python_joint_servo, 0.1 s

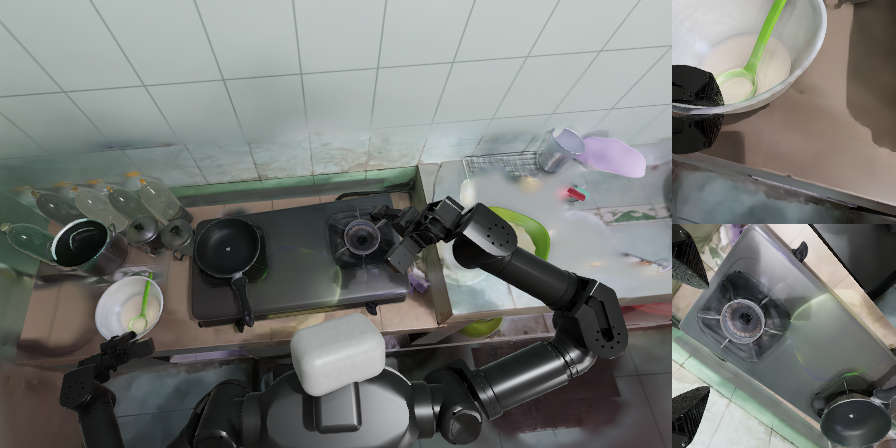R joints 52 -112 -81 -126 -21 11 75, 417 -152 495, 29 32 -90, 60 67 43, 92. L joints 43 48 43 -82 -33 -20 -48, 255 678 88, 42 9 -90, -88 -19 -43, 4. Camera 41 -1 1406, 41 -2 -91, -6 -100 0
right.servo_j([0.907, -1.956, -1.406, -2.203, -0.374, 0.186, 1.306])
right.gripper.move(0.092)
left.servo_j([0.744, 0.830, 0.750, -1.427, -0.569, -0.356, -0.838])
left.gripper.move(0.004)

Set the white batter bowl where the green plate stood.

left.servo_j([0.718, 0.842, 0.710, -1.389, -0.577, -0.367, -0.809])
left.gripper.move(0.000)
